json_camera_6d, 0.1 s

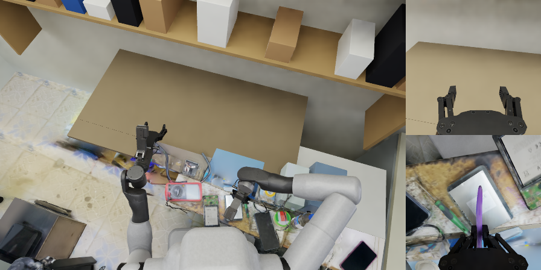R 164 305 1183, -4 51 86, -88 -43 22, 9. L -207 -41 1108, 13 -76 63, 99 13 -6, 72. Camera 1245, 0 -43 -90
{"right": {"position": [0.164, 0.305, 1.183], "rotation": [-0.480, 0.743, -0.466, -0.877, -0.429, 0.218], "gripper": 0.009}, "left": {"position": [-0.207, -0.041, 1.108], "rotation": [0.036, -0.635, -0.772, 0.990, 0.126, -0.058], "gripper": 0.072}}

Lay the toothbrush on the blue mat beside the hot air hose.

{"right": {"position": [0.150, 0.269, 1.187], "rotation": [-0.448, 0.766, -0.461, -0.893, -0.407, 0.193], "gripper": 0.000}, "left": {"position": [-0.207, -0.041, 1.108], "rotation": [0.036, -0.635, -0.772, 0.990, 0.126, -0.058], "gripper": 0.072}}
